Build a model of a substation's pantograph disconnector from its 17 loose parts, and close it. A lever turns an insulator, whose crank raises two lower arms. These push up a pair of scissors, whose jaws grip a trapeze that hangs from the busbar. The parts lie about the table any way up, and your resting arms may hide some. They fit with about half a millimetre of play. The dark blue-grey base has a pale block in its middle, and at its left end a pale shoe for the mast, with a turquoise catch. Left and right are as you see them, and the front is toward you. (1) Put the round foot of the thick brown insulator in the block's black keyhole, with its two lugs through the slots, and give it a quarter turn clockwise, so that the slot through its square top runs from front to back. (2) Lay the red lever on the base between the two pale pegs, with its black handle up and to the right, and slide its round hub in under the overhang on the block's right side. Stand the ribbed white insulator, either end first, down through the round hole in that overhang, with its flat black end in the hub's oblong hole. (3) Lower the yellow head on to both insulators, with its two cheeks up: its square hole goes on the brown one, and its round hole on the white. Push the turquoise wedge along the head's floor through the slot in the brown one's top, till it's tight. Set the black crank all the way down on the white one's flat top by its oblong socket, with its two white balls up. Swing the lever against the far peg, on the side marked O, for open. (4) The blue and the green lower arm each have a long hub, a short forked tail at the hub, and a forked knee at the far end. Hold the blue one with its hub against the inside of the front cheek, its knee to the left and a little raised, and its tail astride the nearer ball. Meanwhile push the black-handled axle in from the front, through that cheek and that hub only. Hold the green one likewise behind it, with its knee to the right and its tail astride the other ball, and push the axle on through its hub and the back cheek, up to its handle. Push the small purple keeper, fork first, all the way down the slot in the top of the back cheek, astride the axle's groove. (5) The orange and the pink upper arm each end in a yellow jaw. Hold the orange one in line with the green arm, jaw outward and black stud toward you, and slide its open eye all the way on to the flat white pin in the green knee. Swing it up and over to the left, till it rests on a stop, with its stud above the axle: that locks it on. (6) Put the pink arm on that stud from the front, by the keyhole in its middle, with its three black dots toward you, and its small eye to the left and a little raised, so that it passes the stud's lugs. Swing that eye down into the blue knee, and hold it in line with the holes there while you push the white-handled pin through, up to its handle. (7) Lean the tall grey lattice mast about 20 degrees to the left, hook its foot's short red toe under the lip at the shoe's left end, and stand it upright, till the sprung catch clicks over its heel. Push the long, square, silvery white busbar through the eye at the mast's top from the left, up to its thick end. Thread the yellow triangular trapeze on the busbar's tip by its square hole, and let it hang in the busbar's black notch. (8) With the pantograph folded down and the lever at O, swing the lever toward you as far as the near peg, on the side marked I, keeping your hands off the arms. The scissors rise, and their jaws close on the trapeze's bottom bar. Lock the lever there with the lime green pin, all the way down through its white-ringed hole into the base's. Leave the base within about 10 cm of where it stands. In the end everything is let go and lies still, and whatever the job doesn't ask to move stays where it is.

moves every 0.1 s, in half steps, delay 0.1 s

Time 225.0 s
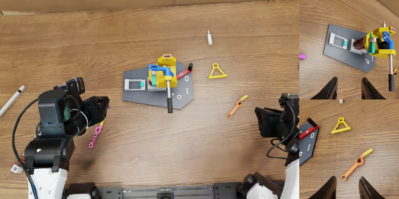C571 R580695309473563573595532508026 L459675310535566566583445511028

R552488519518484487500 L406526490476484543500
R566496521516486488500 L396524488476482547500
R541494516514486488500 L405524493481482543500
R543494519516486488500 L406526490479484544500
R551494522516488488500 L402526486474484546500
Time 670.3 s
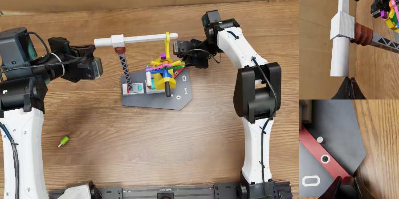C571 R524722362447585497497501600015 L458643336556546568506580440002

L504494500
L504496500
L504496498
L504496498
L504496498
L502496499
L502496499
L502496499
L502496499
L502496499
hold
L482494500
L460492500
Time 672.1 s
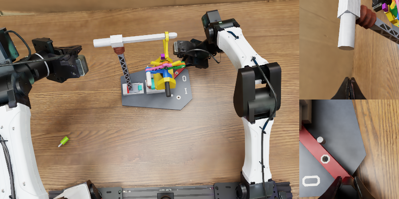C571 R524722362447585497497501600015 L449644335555549568514574435002

L459546493462464485500
L467552492460460486500
L474558488457458485500
L485568478457454485500
L492572475457452485500
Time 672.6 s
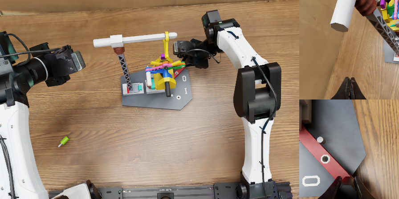C571 R524722362447585497497501600015 L446649333549556566532559426002

L501572475462450485500
L502572477464448486500
L508578476464444486500
L511578477466442485500
L515580477469440486500
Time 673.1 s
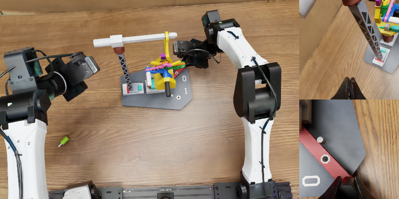C571 R524722362447585497497501600015 L453660327541564565555540426002

L515582477471436485500
L518584478473434486500
L519584480476432487500
L497564488480444492500
L496560491485444492500
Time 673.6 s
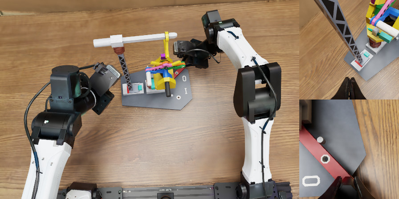C571 R524722362447585497497501600015 L466673321531569565578521441002

L508562494491444491500
L506556490491454495500
L503562492491452495500
L510562497495448494500
L509560496494454496500
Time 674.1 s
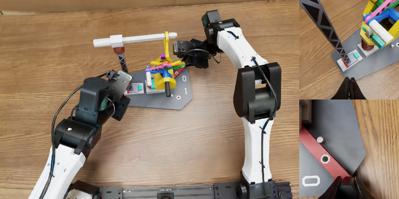C571 R524722362447585497497501600015 L475681319525568569589512456002

L509564496495450494500
L513568500496448493500
L506562499496454497500
L505564502500452496500
L514560506505448491500
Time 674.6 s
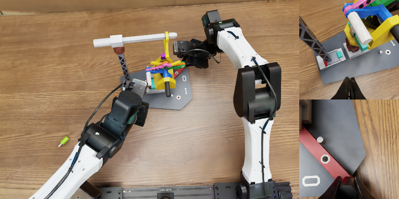C571 R524722362447585497497501600015 L485689317520568571596502471002

L504556503503456496500
L500556504502452495500
L501546511507452492500
L500546509508458494500
L493540512508458494500
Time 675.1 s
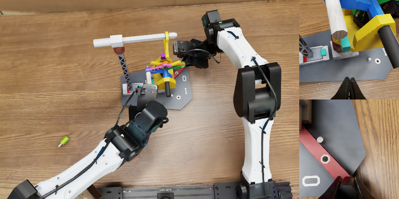C571 R524722362447585497497501600015 L496697317514564575599489490002

L486534513509460496500
L486532513510464497500
L482522513509470500500
L473514518508474503500
L469508522509478505500
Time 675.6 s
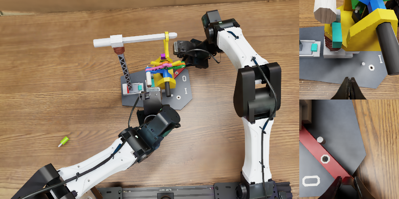C571 R524722362447585497497501600015 L500701318509561579598481503002

L468506527509480505500
L466508526508480507500
L464510527506480508500
L462508527504482509500
L464508522504482509500
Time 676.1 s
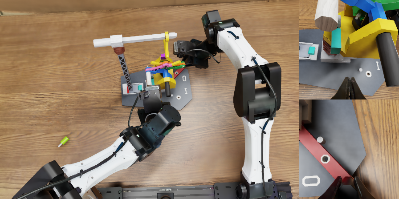C571 R524722362447585497497501600015 L500701321509558581597477506002

L469506518504484509500
L472506516505486511500
L472506516505486511500
L469506515503486512500
L473504513503488510500
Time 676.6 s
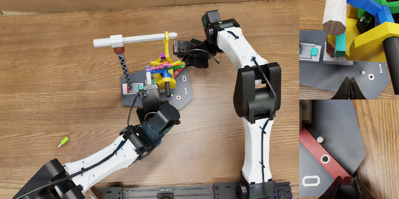C571 R524722362447585497497501600015 L498702322506558581597478509002

L480498510504492507500
L489498505503496505500
L496498502
hold
hold
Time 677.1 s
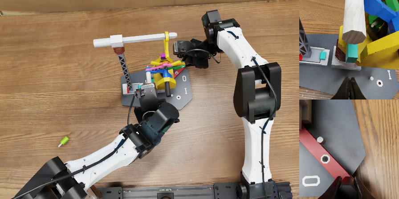C571 R524722362447585497497501600015 L495701323501557582597480513002

hold
hold
L504500507
L502500513
L502500513499502503500
L505498515500502500500
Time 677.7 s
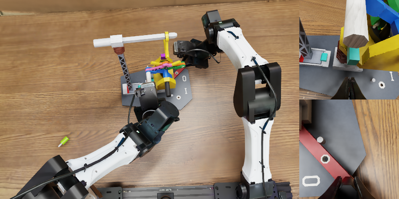C571 R524722362447585497497501600015 L495702324500557582597482513002

L508496516501500497500
L507498514
L507496510
L507496505
L506496504
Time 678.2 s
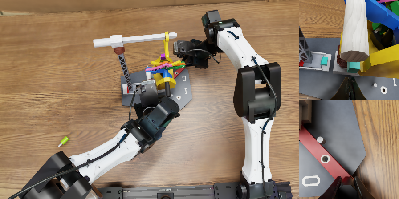C571 R524722362447585497497501600015 L495702326498557582598483514002

L508496503
L508498503
L507498501
L505500502
hold
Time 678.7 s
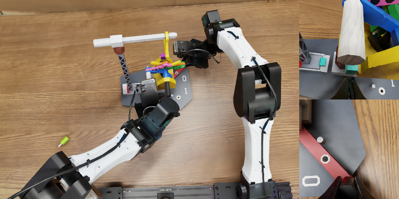C571 R524722362447585497497501600015 L495701326499557582597482514002

hold
hold
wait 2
L500500504
L500500509
L499500512
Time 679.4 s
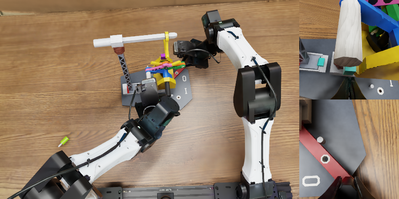C571 R524722362447585497497501600015 L496701327500557582597481513002

L497500513
L497500513
L496498515
L495498513
L496496511
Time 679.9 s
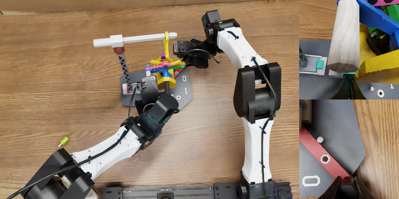C571 R524722362447585497497501600015 L496702329501557582597481512002

L496496511
L494496510
L494496510
L495496509
L495496509
L495496509
L495496509
L495496509
L495496509
L495496507
L495496507
L497498484
L499502458501496497500
L496502446497492495500
L487504437493488495500
L455500458485478492500
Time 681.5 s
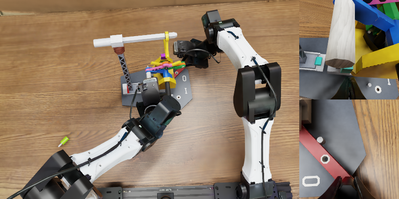C571 R524722362447585498497501600015 L497701326501559581597481513002

L428494480481470489500
L442486495488474488500
L447474501492476484500
L441476493488478484500
L436480491486478485500
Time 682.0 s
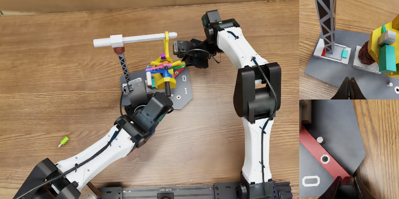C571 R524722362447585498497501600015 L484702323488568572593483531002

L436478491486476485500
L436480487483478484500
L437482484485478483500
L436482482487478482500
L435484476487478482500
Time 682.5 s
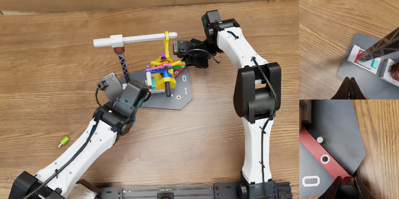C571 R524722362447585498497501600015 L467699323480578560585483550002

L439486476487480482500
L440484474487478482500
L439486470486478480500
L446488471489480481500
L447488468490480480500
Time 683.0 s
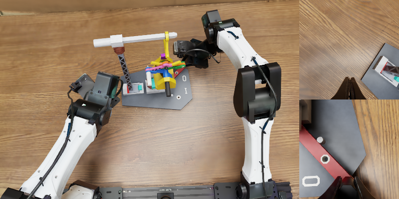C571 R524722362447585498497501600015 L449698318477586545571483569002

L444490463488478479500
L455490467489482483500
L456490466490482480500
L451492459489480478500
L460492464493482481500
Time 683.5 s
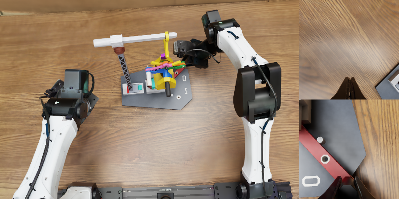C571 R524722362447585498497501600015 L436697313479592534556483581002

L464494462492482479500
L458496456490478476500
L470496466493484481500
L473500464494482478500
L467504456490478476500
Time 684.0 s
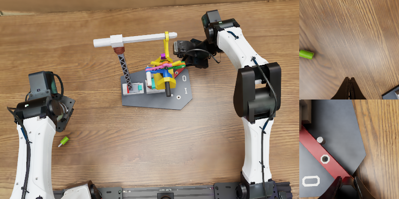C571 R524722362447585498497501600015 L424696306485596525537482591002

L458508447489470472500
L462508450490468470500
L469510451493468468500
L473510453495468467500
L480510454498468468500
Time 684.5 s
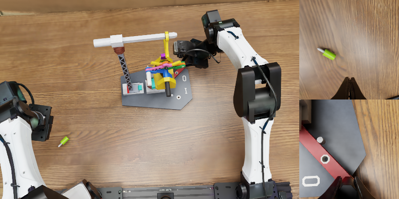C571 R524722362447585498497501600015 L411697296495599516509485598002

L484510459498468468500
L488510461499466467500
L490512462501466466500
L496512464503464465500
L500512469504464467500
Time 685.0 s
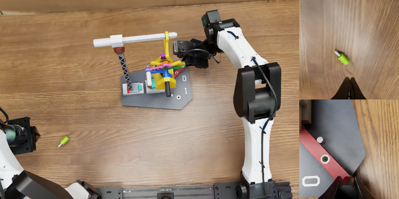C571 R524722362447585498497501600015 L402700285511598515477488597002

L505514473504462467500
L509514473506460466500
L517516476505458464500
L524520477506458462500
L531522482507456461500
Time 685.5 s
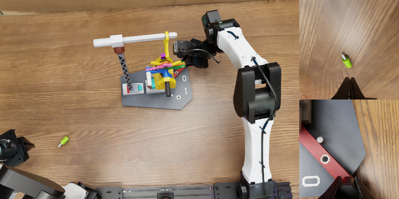C571 R524722362447585498497501600015 L399703279521595522453490588002

L537524484507456461500
L550524489508456462500
L555522493509458464500
L552522501506470472500
L543518510506482481500
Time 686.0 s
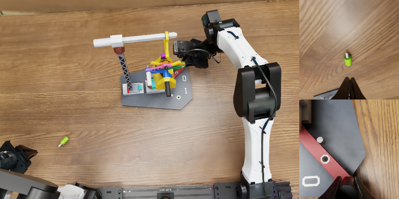C571 R524722362447585498497501600015 L401707275530589533430497571002

L540516514505490487500
L539516512503492487500
L541516511501494488500
L541516511501496488500
L541514511501496488500
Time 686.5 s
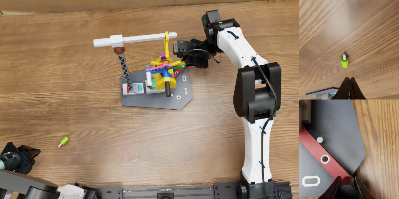C571 R524722362447585498497501600015 L402710277530588537425497566002

L539508507501498488500
L538506504501498488500
L538504504501500488500
L538504504499500489500
L537504502499500489500
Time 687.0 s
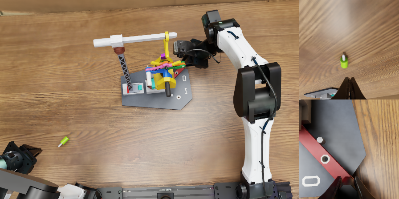C571 R524722362447585498497501600015 L403711277530588538425498566002

L526502503501498493500
L514498502
L510498502
L504498500
hold
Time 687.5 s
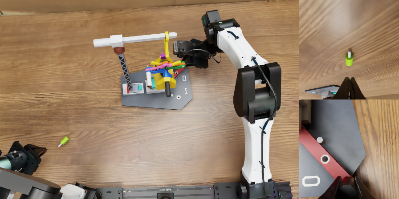C571 R524722362447585498497501600015 L406712278533586538424500565002

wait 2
R512500488495514498490
R525502474490528498490
R533504462487542497490
R538504450483552497490
R541506442480558496490
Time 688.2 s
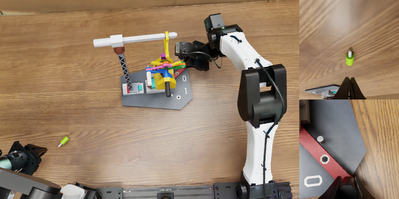C571 R526721360445584505506498600015 L406712278533586538424500565002

R540508440480560496490
R534508437483560497490
R528510435483558497490
R526510434483560497490
R524510435483560497490
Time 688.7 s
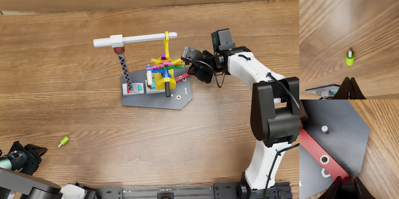C571 R530721353449583522536498593015 L406711278533586538424500565002

R523510433483562497490
R520512432483562497490
R518510433486562498490
R517510434486562498490
R515510435487564500490
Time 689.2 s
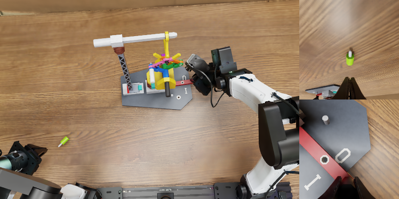C571 R533721345459583538566498575015 L406711278533586538424500565002

R514510437488564499490
R512508438489564501490
R509508440492564502490
R505506442495564503490
R501506444495562503490
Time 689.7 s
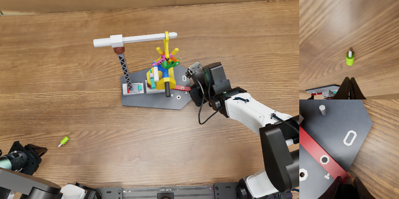C571 R532721337472583547585499553015 L406711278533586538424500565002

R498506445495560503490
R496506446495558503490
R494504452497552504490
R493504459498546505490
R492502466498540505490
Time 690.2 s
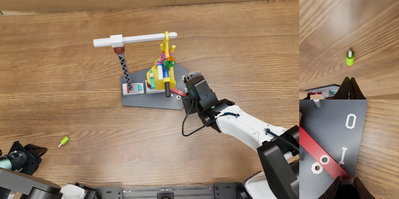C571 R530721329487584553597499525015 L406711278533586538424500565002

R490500471500536504490
R491500478500530504490
R491500482499524503490
R491500482498520501490
R489500481498518501490
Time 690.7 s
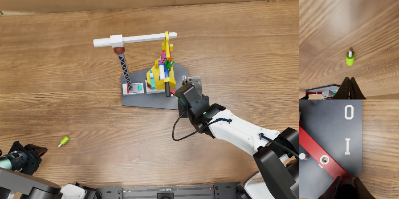C571 R527721326495584554600500510015 L406711278533586538424500565002

R489500483497514499490
R491500487497510499490
R495500489497506499490
R496502491
R496502491
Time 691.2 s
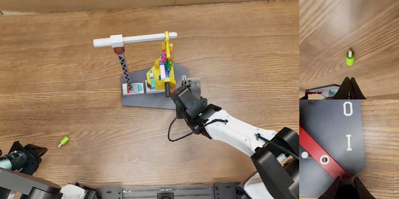C571 R527721325498584554600500504015 L406711278533586538424500565002

R496502491
R496500493
R497502495
R497502495
R499502494
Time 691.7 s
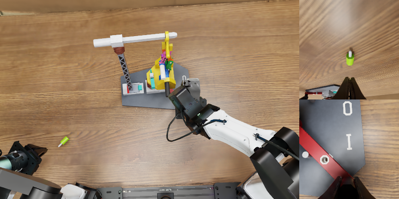C571 R526721324499584554600499503015 L406711278533586538424500565002

R497502495
R497502495
R499502494
R497502495
R497502495
R498502496
R498502496
R498502496
R500500500499500503518
R503498505501500502518
R501500502500500500514
R503504496
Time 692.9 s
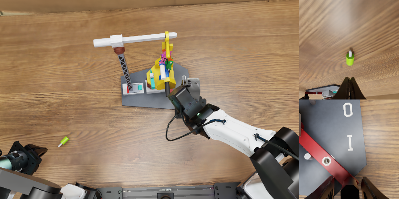C571 R526721325499584555600501500031 L406711278533586538424500565002

R505506496498496496500
R509506496497494495500
R510506497497494495500
R510506497497494495500
R512506497499494494500
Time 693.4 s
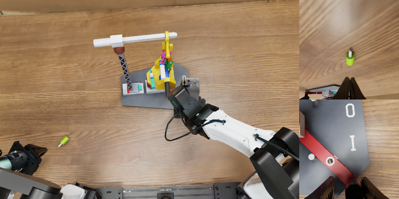C571 R525720324498584555600502500031 L406711278533586538424500565002

R512506497499496494500
R510506497499496494500
R509506496
R509506496
R509506496
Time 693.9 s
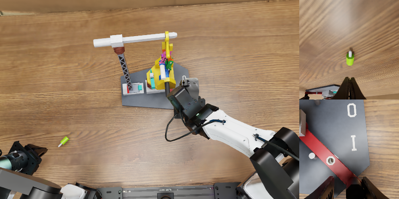C571 R525720324498584555600501502031 L406711278533586538424500565002

R507506496
R507504496
R504502500
R504502500
hold
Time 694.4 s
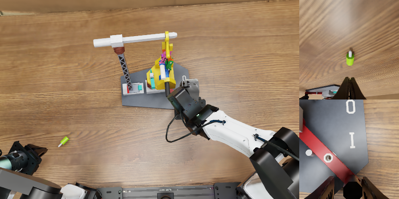C571 R525721324499584554600500503031 L406712278533586538424500565002

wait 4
L513522509497500495530
L526542516496500491530
L529540513495498489515
L528540511496496487500
L519538515498496492500
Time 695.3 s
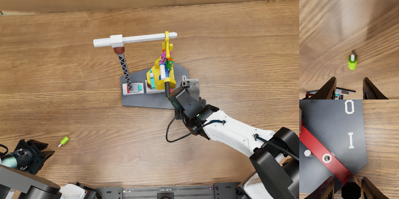C571 R526721324499584554600500503031 L409715280534586537425501566032

L521542516498498492500
L525540515498498492500
L520530510498496492500
L519526511498496492500
L516526510498496492500
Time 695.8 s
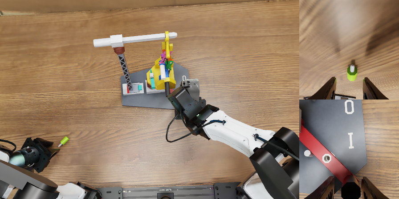C571 R526721324499584554600500503031 L410721282534587537425501566032

L519528511500498491500
L519524506500498491500
L516520510501498493500
L513520514503498496500
L514522515
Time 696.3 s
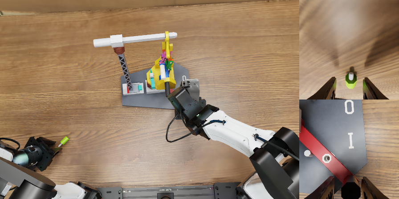C571 R526721324499584554600500503031 L411724283533587537425500566032

L517520512502498495500
L515516508501498493500
L515510504501498493500
L513510505501498493500
L513510505501498493500
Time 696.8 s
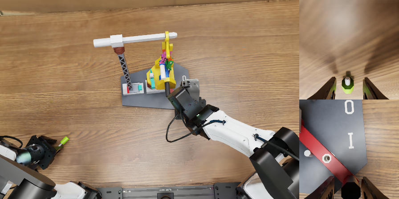C571 R526721324499584554600500503031 L411726285532587537425499566032

L513508505501498493500
L513506503501498493500
L506502504
hold
hold
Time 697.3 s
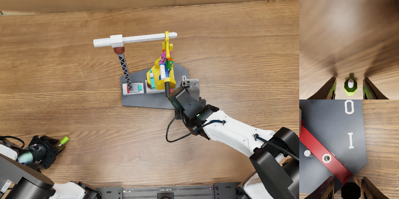C571 R526721324499584554600500503031 L413727285534586538425501566032

hold
hold
hold
L499500498501500502469
L499500498500500500469
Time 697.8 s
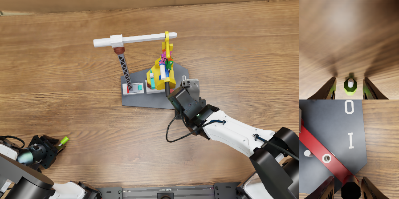C571 R526721324499584554600500503031 L413727285534586538424501566023

L499500498500500500487
L499500498500500500487
L499500498500500500487
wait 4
L500500500501502502519
L500500500501502502519
L500500500500500500515
hold
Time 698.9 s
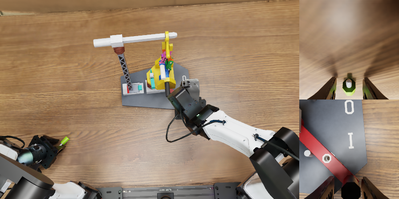C571 R526721324499584554600500503031 L413727285534586538425501566031

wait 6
L477472494502500508500
L452446488505500515500
L442424482506500517500
L437416480505502520500
L463430474501504511500
